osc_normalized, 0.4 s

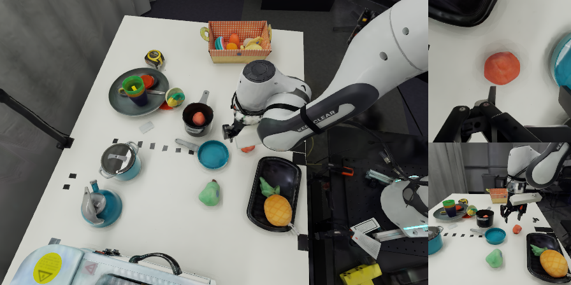R 530 -147 83, 1 -2 -100, 92 40 0, 74. Camera 563 245 832, 7 -43 -90, -99 -16 0

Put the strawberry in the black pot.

[-0.040, -0.001, 0.003, 0.010, 0.008, -0.034, -0.67]
